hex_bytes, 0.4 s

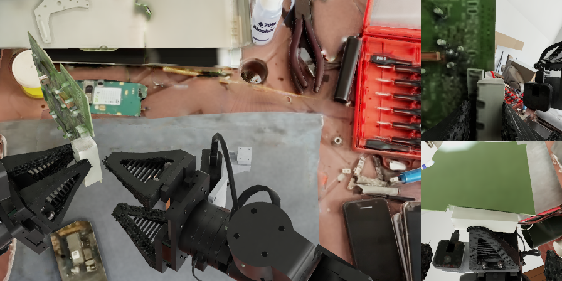R -45 661 145, -85 24 47, 4 92 -40, 90. L -96 665 176, 78 -12 61, 55 -34 -76, 25. Camera 872, 7 95 29, 100 -8 0

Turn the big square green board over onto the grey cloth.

8267D68CC83481B8110BE800800800800800800FFF
